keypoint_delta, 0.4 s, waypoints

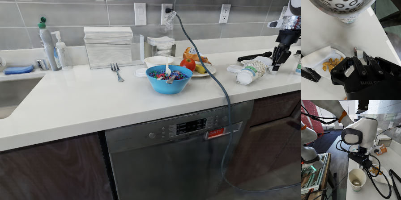R 605 217 691, 0 100 1, -39 1 -92, 28. Camera 248, 0 50 87, 100 0 0

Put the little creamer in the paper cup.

R479456519502501427498491472
